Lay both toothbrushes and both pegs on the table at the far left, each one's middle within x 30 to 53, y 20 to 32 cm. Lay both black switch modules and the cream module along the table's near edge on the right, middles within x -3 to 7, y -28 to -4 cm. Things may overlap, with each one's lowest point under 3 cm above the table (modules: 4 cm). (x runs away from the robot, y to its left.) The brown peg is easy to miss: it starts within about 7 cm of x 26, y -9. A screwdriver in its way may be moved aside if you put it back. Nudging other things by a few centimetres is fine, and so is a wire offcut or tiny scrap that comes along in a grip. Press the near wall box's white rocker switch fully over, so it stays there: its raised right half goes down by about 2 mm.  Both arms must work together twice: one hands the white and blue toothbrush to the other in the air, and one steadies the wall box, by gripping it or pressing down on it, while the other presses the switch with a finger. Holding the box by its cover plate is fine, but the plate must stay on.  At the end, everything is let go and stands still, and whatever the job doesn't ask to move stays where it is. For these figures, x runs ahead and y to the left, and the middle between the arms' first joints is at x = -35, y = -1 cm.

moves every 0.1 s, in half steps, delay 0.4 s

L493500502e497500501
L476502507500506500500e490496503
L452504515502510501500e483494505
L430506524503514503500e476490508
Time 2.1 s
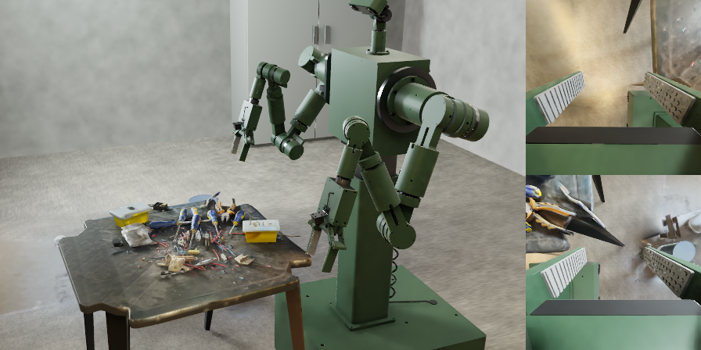C520 R477680807471595489464500593086e521668832 L534681597474596491468500595087e587663611

L410508532503520503500e469486510
L397510540503524503500e462480512
L386510547502526505500e459476515
L379512555504526506500e454474518
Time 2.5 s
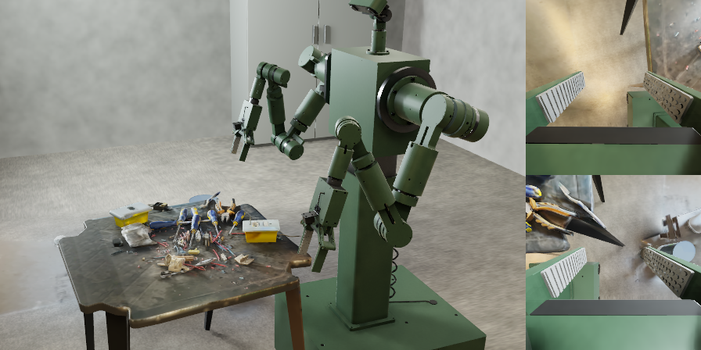C520 R477680807471595489464500593086e521668832 L526681600473596493473499596086e584662612

L376514563504528506500e453468520
L377516567502530507500e450466521
L380516570502528507500e452462521
L386516572502528507500e452460521
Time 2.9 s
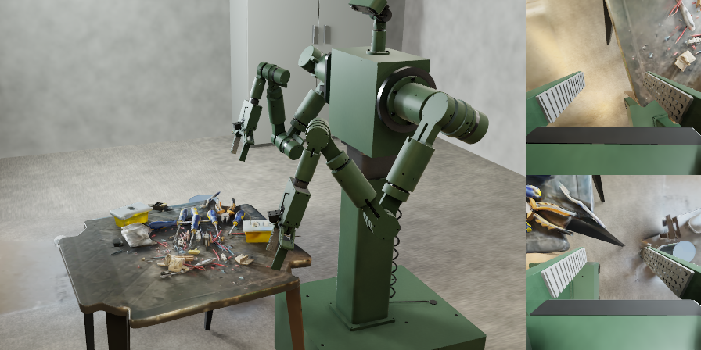C520 R477680807471595489464500593086e521668832 L502684609469595501491496600086e576658614

L395516571501528509500e456458523
L404516568499526508500e460460522
L416516564497522508500e461458520
L427514557497520508500e467460520
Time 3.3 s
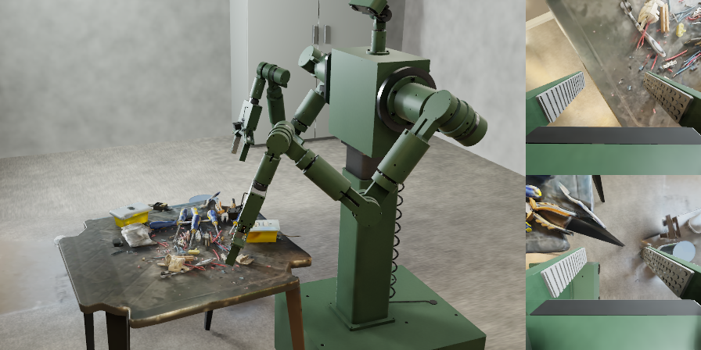C520 R477680807471595489464500593086e521668832 L476687624464593510513495599086e566650619

L440514551498518506500e470464519
L451512542498514506500e475468517
L462508531498512506500e483474513
L473508522499508504500e486480510
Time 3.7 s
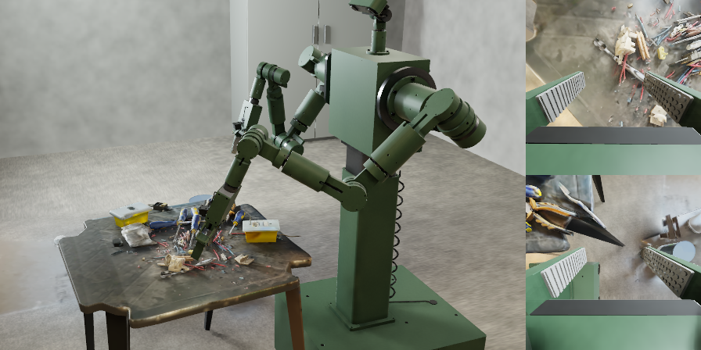C520 R477680807471595489464500593086e521668832 L455691638461591516532497595086e558642623

L485504512e492488506
L496502505e496494501
hold
hold
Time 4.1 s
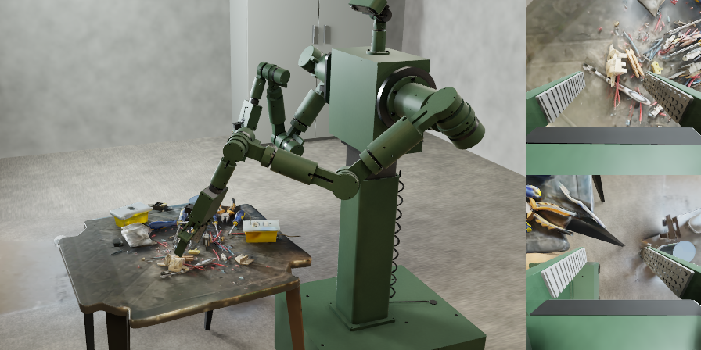C520 R477680807471595489464500593086e521668832 L446693646459589519541500591086e554636626

hold
hold
L497508501501502503471
L494514504503502503471
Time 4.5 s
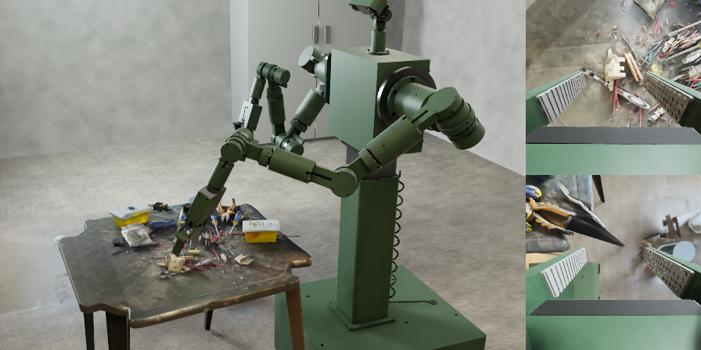C520 R477680807471595489464500593086e521668832 L444694647458589519542500591086e553635627

L494518504503500503477
L492516504501500504500
L494516506501500504507
L496512505
L497514503
L492514504
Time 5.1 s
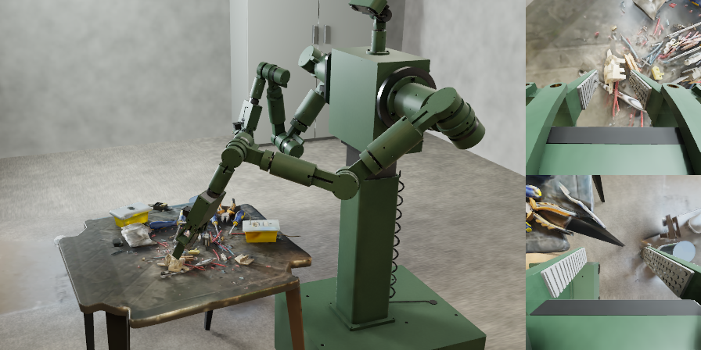C520 R477680807471595489464500593086e521668832 L443696648456587521543500591052e554637627

L492512504
L495510502
L495510502
L494510504
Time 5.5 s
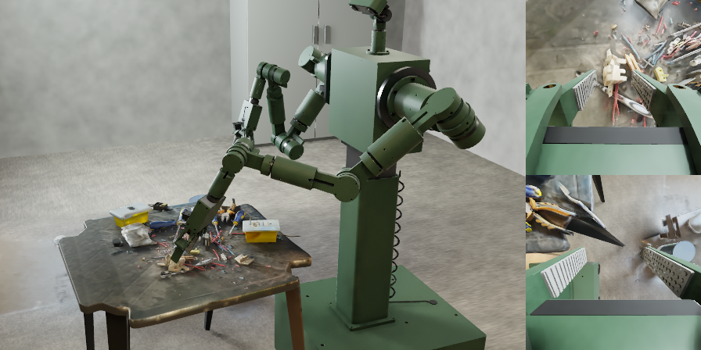C520 R477680807471595489464500593086e521668832 L442699649455587521542500591055e555638627

L497508503
L497506501
L497506503
L497506503
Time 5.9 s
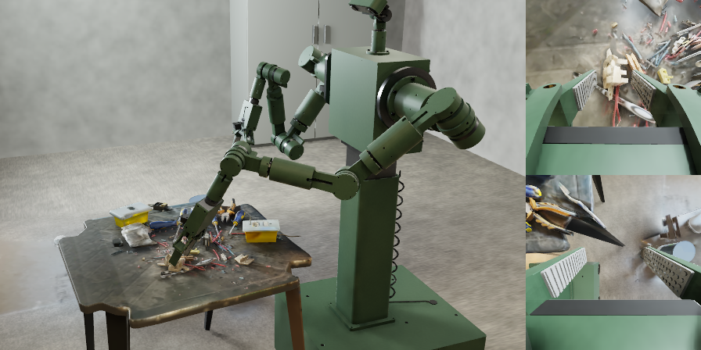C520 R477680807471595489464500593086e521668832 L440702649455587521542500591055e554637628

L497506501
L497504501
L497504503
L497504503
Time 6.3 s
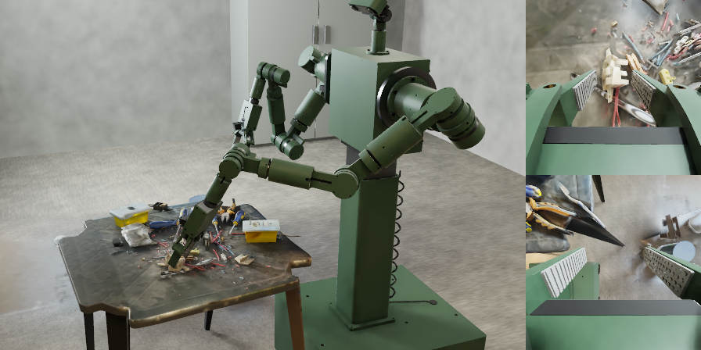C520 R477680807471595489464500593086e521668832 L440703650455587521542500591055e553636628

L497504501
L497504501
L497504501
hold
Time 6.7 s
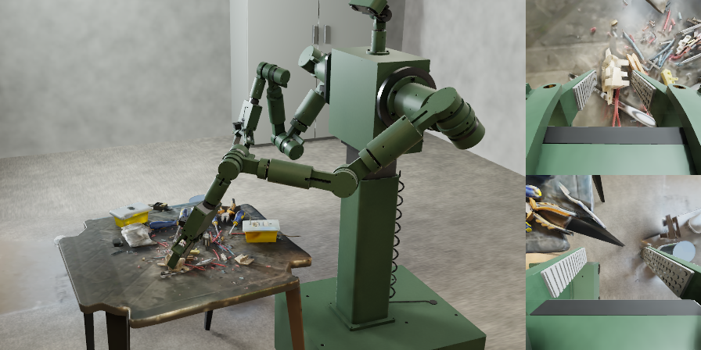C520 R477680807471595489464500593086e521668832 L439704650455587521542500591055e553636629

L499504502
L497504501
L497504501
L497504501
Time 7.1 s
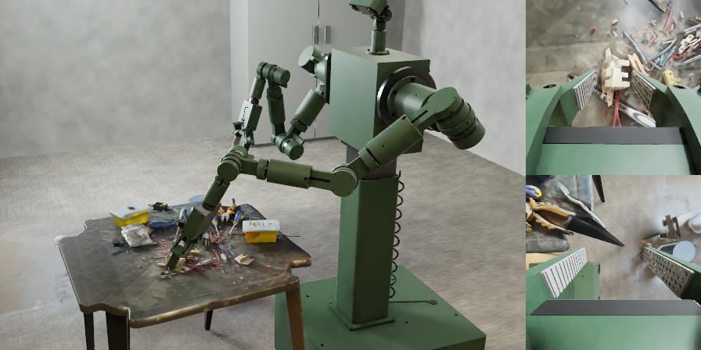C520 R477680807471595489464500593086e521668832 L439705650455587521542500591055e553635629

L499504502
L499500502
hold
hold
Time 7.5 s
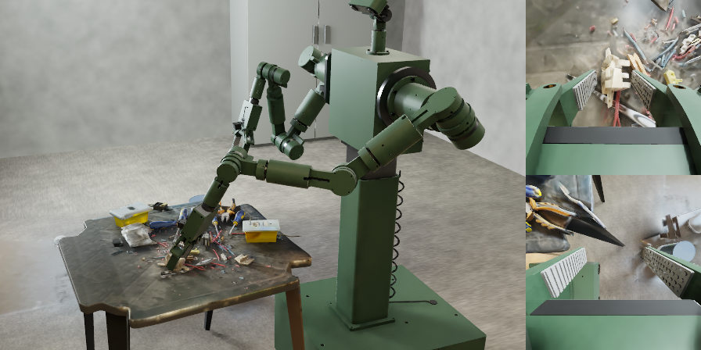C520 R477680807471595489464500593086e521668832 L438706650455587521542500591055e552635629

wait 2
L500500500500500500495
L500500500500500500495
L500500500500500500495
L500500500500500500489
L500500500500500500489
L500500500500500500489
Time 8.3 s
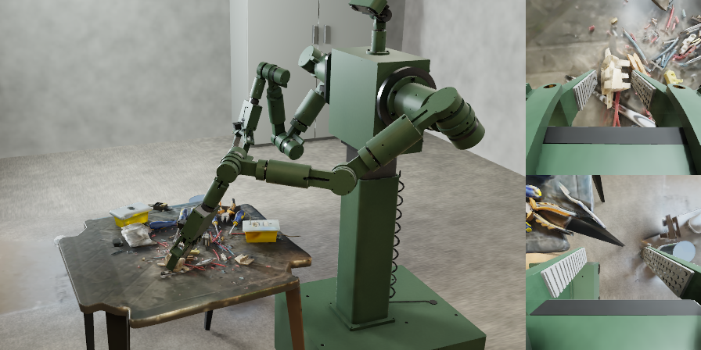C520 R477680807471595489464500593086e521668832 L438706650455587521542500591053e552634629

L500500500500500500489
L500500500500500500495
L500500500500500500495
L500480500500500500495
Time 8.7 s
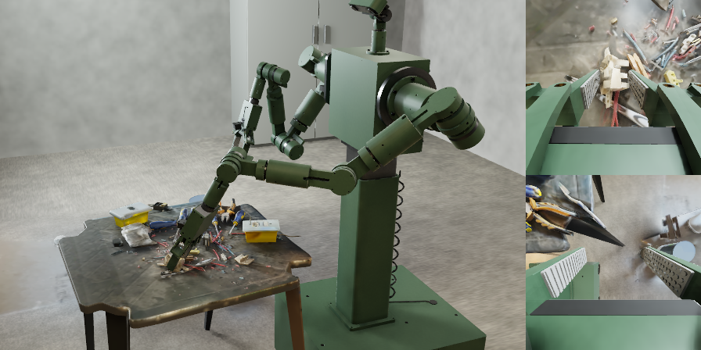C520 R477680807471595489464500593086e521668832 L438706650455587521542500591046e552634629

L499460502500500500505
L504438508
L510422514
L510416519
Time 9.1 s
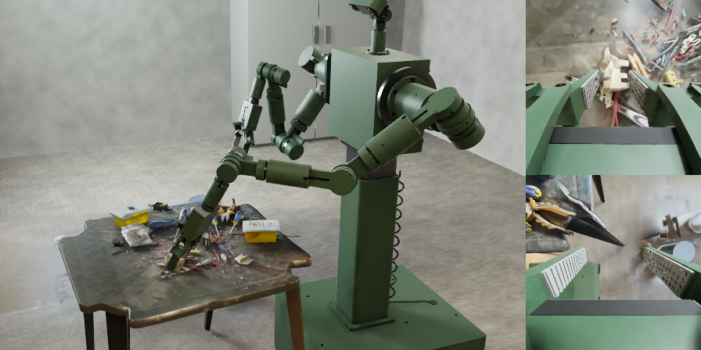C520 R477680807471595489464500593086e521668832 L438705651455587521543500590046e552634629

L510414520
L504450512
L499488502
hold
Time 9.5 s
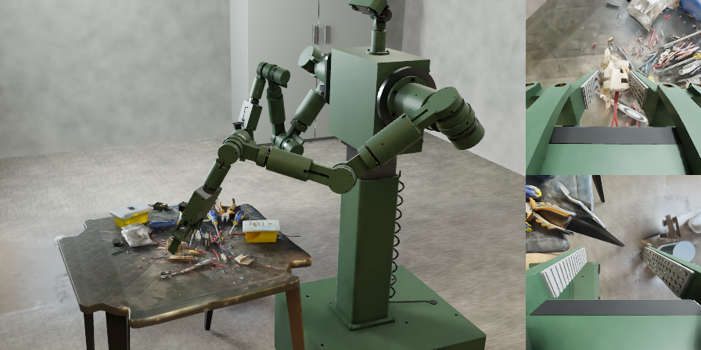C520 R477680807471595489464500593086e521668832 L440692653455587521543500590046e552633629

hold
hold
hold
L509504522500504500500e504510506
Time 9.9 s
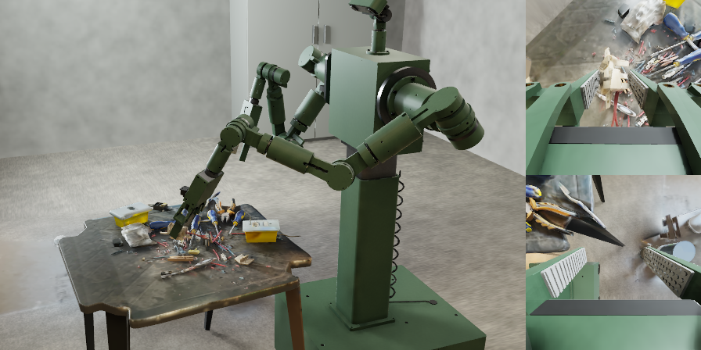C520 R477680807471595489464500593086e521668832 L441683655455587521543500590046e551632630

L534518584498520499500e510524519
L573532661496540499500e516538538
L612536717494554498500e524548553
L650532748499564497500e529550561
L678518749503566499500e534548565
L682502719504560499500e534540561
L657492668506550500500e529528550
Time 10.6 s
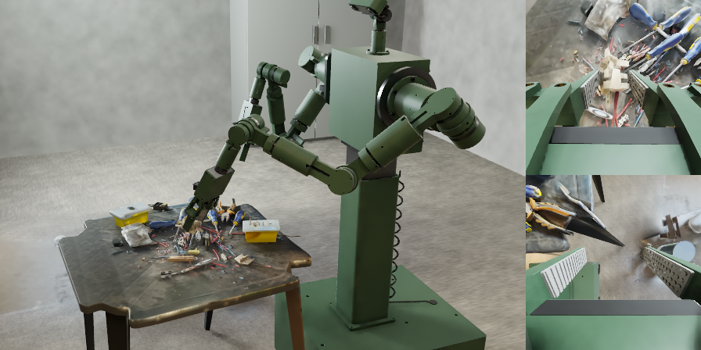C520 R477680807471595489464500593086e521668832 L452688679460588528560502580046e554637636

L603492600504530499500e518518532
L540496537502512501500e508506513
L506498506
hold
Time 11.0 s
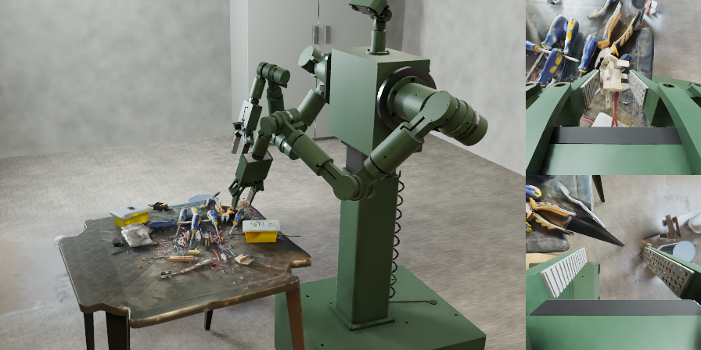C520 R477680807471595489464500593086e521668832 L488690727477587543589501545046e560646647

hold
hold
R497500497e499500497
R489502488498504499500e496498494
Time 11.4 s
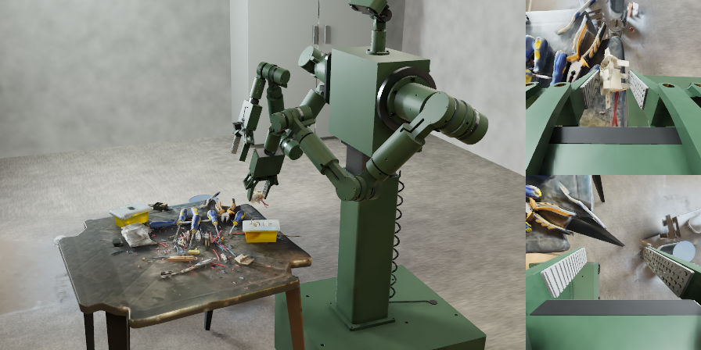C520 R477680807471595489464500593086e521668831 L497689736482587547593500536046e562648651

R479504476497506497500e489496488
R468506465498508495500e483492481
R459506454498512495500e479488476
R453508446496514494500e478486471
R445512438496516494500e475484468
R440514435498518495500e473480463
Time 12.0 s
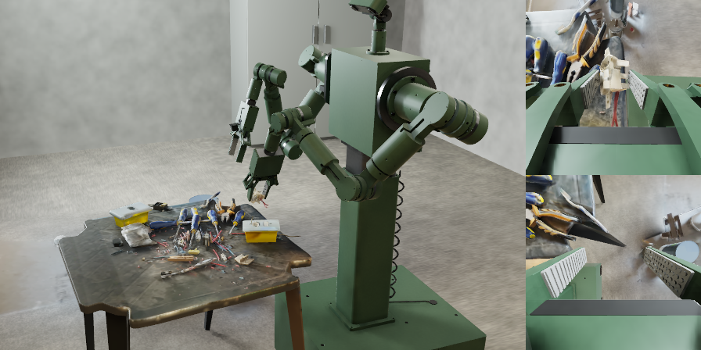C520 R474681803472595488467502594086e520667829 L497689736482587547593501536046e562648651

R437514431498520495500e472476460
R434516428498522495500e468474457
R433518430499522496500e468470457
R435518433501522496500e469466455
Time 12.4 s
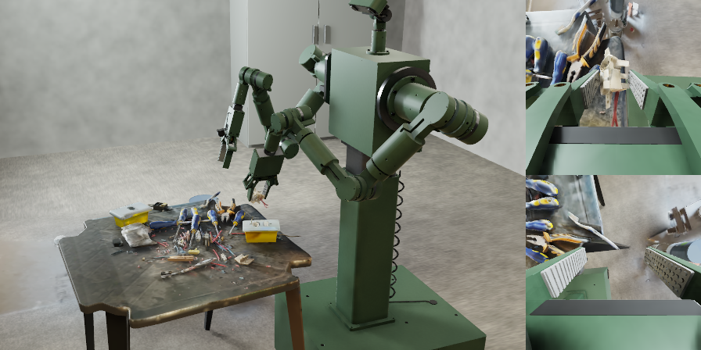C520 R463683791475596489478506597086e515664823 L497689736482587547593501536046e562648651

R434520434503522499500e472464454
R435520439504522499500e473462457
R438518447504522501500e475460457
R440518454505522504500e479462459
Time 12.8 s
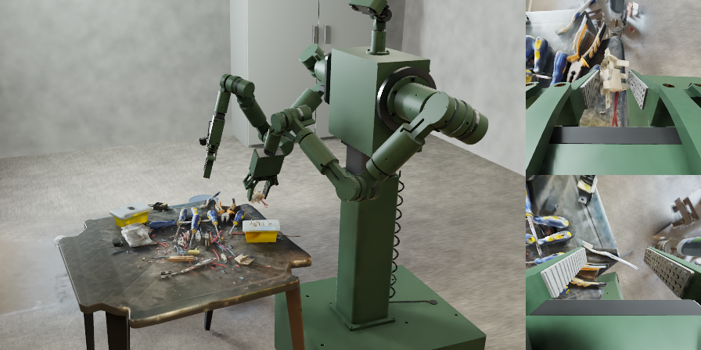C520 R449687776476597492495507600086e508658814 L497689736482587547593501536046e562648651

R444518461505522504500e480460461
R447514469505520504500e481462464
R454510475506518506500e485462465
R458508481506516506500e487466470
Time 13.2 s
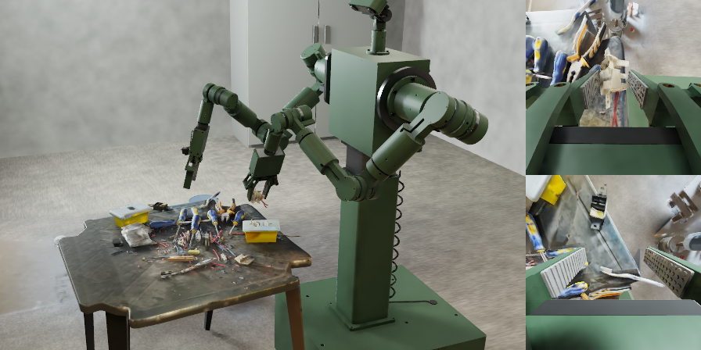C520 R434692764475597498512505599086e503650805 L497689736482587547593501536046e562648651

R462508489504514506500e490468473
R467504493504512506500e493474478
R474504495505510504500e494476481
R482502498503508503500e496484488
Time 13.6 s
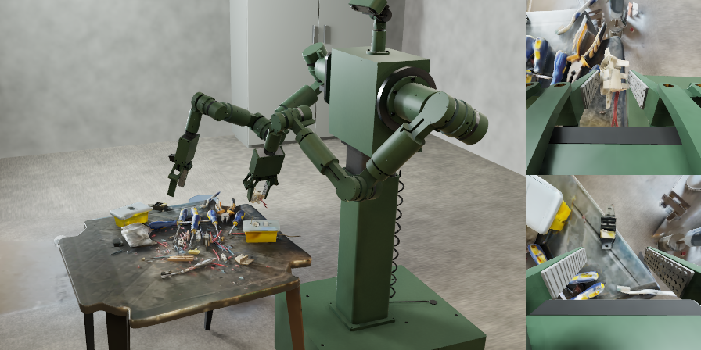C520 R423695757471596506527502596086e499642798 L497689736482587547593501536046e562648651

R490500499e498494495
Re501500498
hold
hold
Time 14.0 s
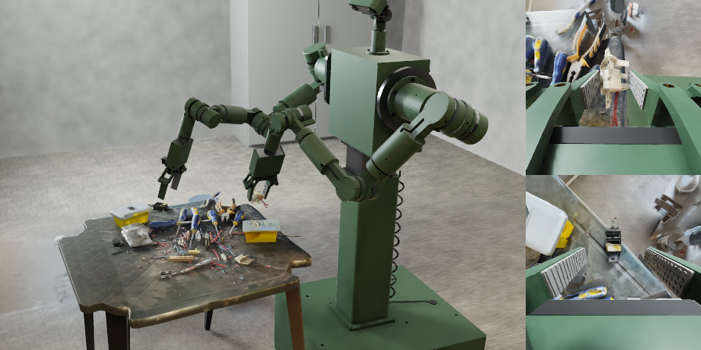C520 R417696756469594512535500594086e498637793 L497689736482587547593501536046e562648651

hold
hold
R497506501500500500471 L500508500
R495510502500498500471 L500516500
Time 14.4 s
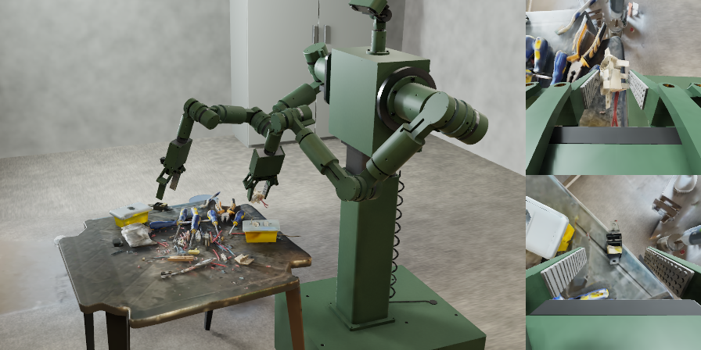C520 R416696756468594512536500593086e497636793 L497689736482587547593501536046e562648651

R495512502500498500478 L500520500
R495514502 L500520500
R497514503500498500507 L502520501e513512511
R497512503 L502520501e514512514
R495512502 L501518503
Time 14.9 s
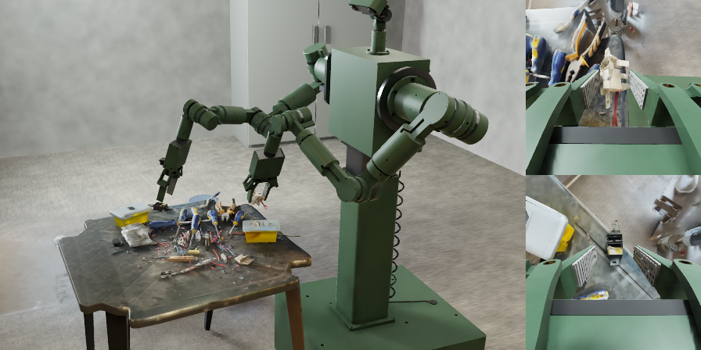C520 R415697756468594512535500594054e497636793 L496691736481586547593501536046e563649651

R495512502 L500518500
R497508501500498500500 L500510500
R497508501 L500510500
R497508501 L500512500
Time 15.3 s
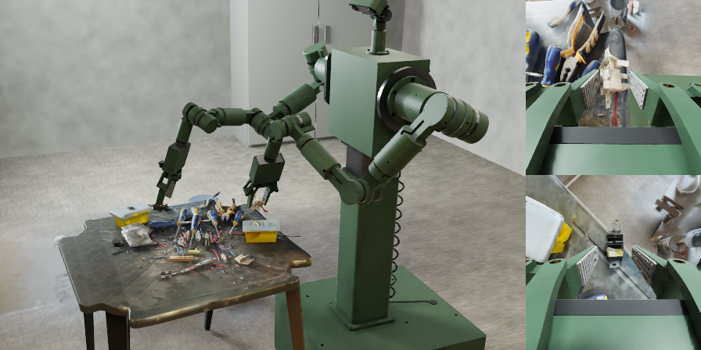C520 R414700756468594512534500594054e498637793 L497695736481586547593501536046e565651652

R497508501 L502514501e512508513
R497508501 L500512500e512508515
R497508501 L501510503
R499506502 L502510501
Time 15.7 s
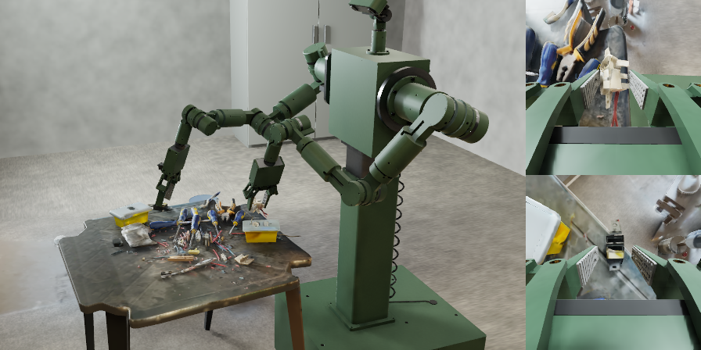C520 R414702757468594511533500594054e498637794 L496698736481586547593501536046e566652652

R499506502 L500510500
R497506501 L500508500
R497506501 L500506500
L500506500
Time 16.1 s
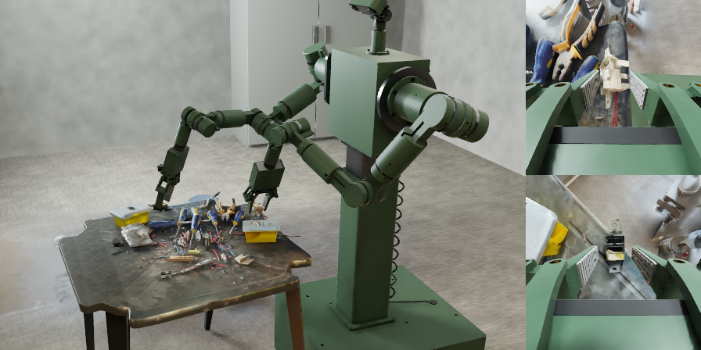C520 R413704757468594511533500594054e498637794 L497700736481586547593501536046e568653653

R500502500 L500506500
R500504500 L500506500e507504509
R500504500 L500506500e509504512
R500504500 L502504501
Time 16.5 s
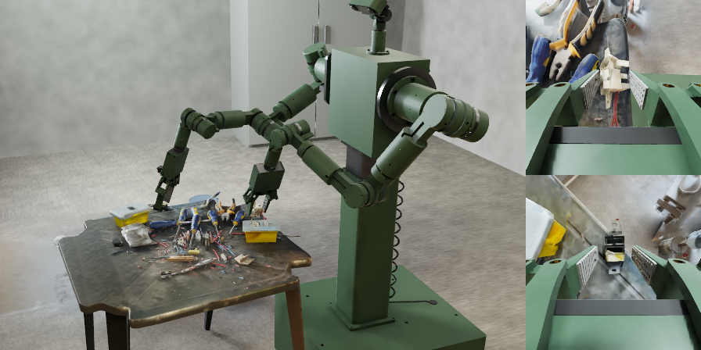C520 R413705757468594511533500594054e498637794 L497702736482586547593500536046e568654653

R497504501 L502504501
L500504500
R500502500 L500506500
R500504500 L500506500
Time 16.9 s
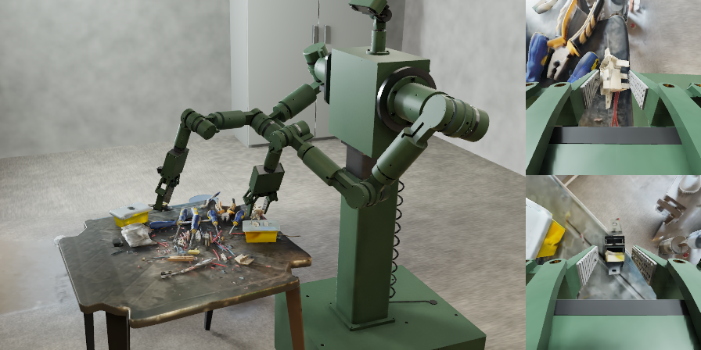C520 R412705757468594511533500594054e498638794 L496703736481586547593501536046e569655654

L500506500
R500502500 L500504500
R497504501 L500504500
hold
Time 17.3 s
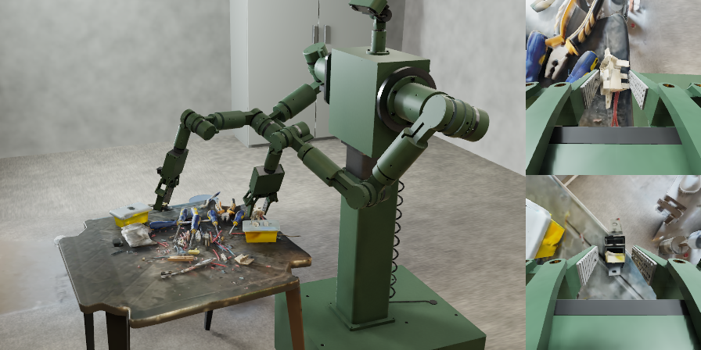C520 R412706757468594511533500594054e498637794 L497704736482586547593500536046e569655654

hold
hold
hold
hold
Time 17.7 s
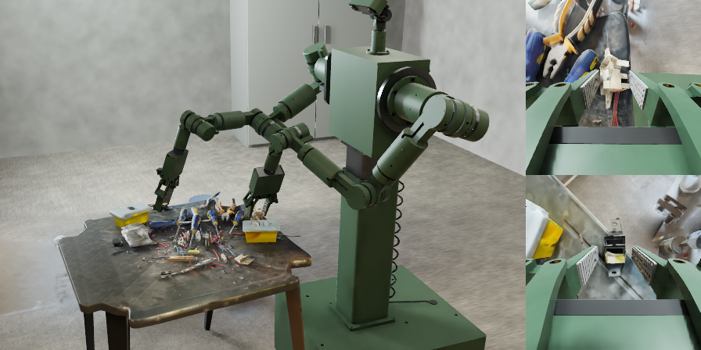C520 R412707757468594511533500594054e498638794 L496705736482586547593500536046e570655654

R500500500500500500495 L500500500500500500514
R500500500500500500495 L500500500500500500511
R500500500500500500495 L500500500500500500508
R500500500500500500489
R500500500500500500489
R500500500500500500489
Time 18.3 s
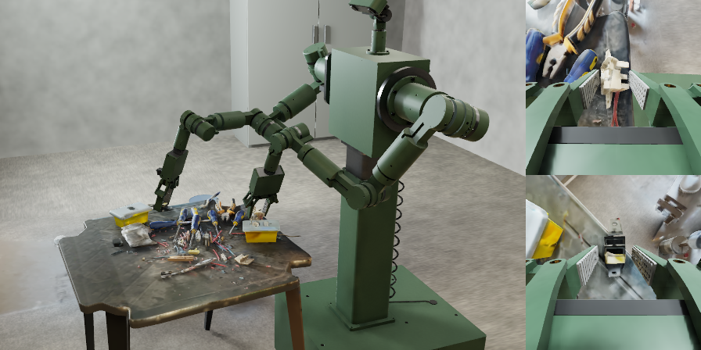C520 R412707757468594511533500594052e498637794 L497705736482586547593500536051e570655654

R500500500500500500489
R500500500500500500495
R500500500500500500489
R500500500500500500495
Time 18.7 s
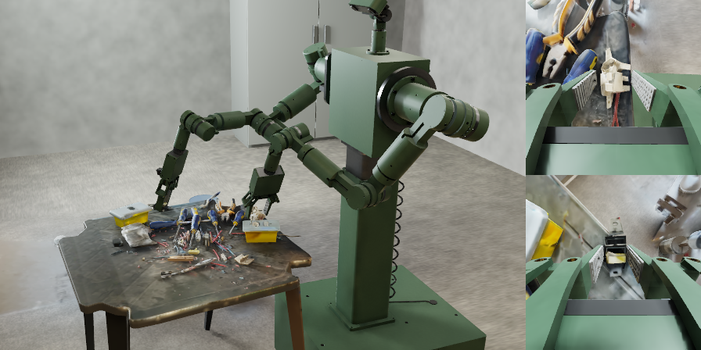C520 R412707757468594511533500594037e498637794 L496705736482586547593500536056e570655654

R500500500500500500495
R503480499500500500495 L501478498
R503460499500500500505 L502456494
R509436499 L495434490
